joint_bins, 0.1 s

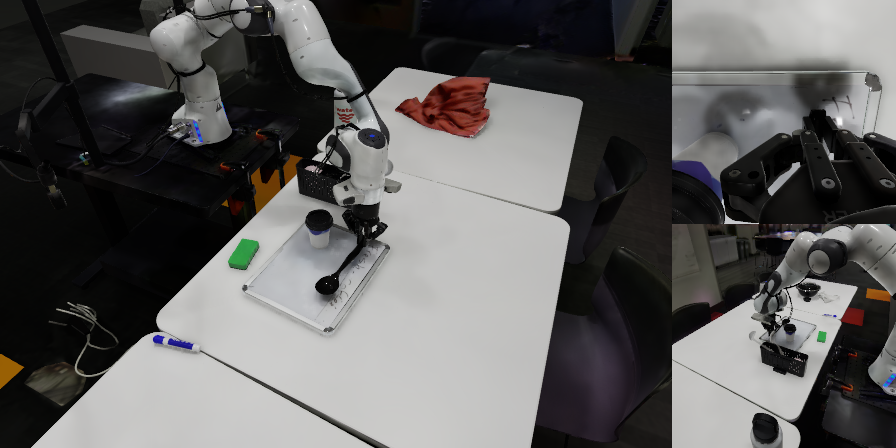R joints -2 57 -16 -91 20 144 68, 642 -187 43, -3 0 -100, 99 -12 -3, 16. Camera 943 -1058 929, -30 68 -67, 92 40 0

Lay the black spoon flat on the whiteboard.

128 129 128 129 128 129 128 0
